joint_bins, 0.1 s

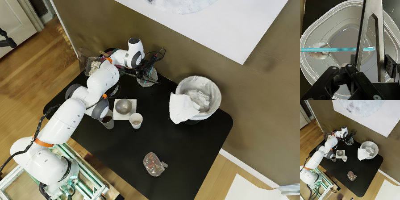R joints 6 75 7 -40 -19 115 -88, 798 83 99, 4 -17 -98, -97 -22 0, 50. Camera 164 -451 1291, 38 28 -88, 63 -78 2

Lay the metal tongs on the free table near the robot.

128 129 128 131 128 127 127 133
